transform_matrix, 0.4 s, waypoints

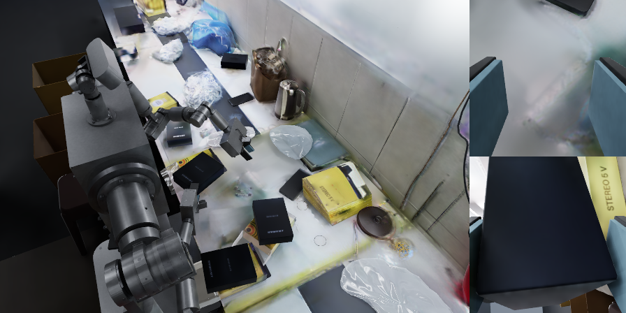R 205 22 155, 47 87 -18, -9 -16 -98, 52. L 487 114 153, 49 -39 -78, -62 -79 1, 40. Camera 57 -671 1106, 28 61 -74, 91 -42 -1
right matrix: 0.881 -0.088 0.465 0.205 -0.474 -0.156 0.867 0.022 -0.003 -0.984 -0.179 0.155; gripper: 0.052
left matrix: 0.618 -0.618 0.485 0.487 -0.480 -0.786 -0.390 0.114 0.622 0.008 -0.783 0.153; gripper: 0.040

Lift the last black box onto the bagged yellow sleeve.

right matrix: 0.955 -0.054 0.293 0.253 -0.298 -0.157 0.942 0.105 -0.004 -0.986 -0.166 0.139; gripper: 0.041
left matrix: 0.617 -0.616 0.490 0.487 -0.482 -0.788 -0.384 0.117 0.623 0.001 -0.783 0.151
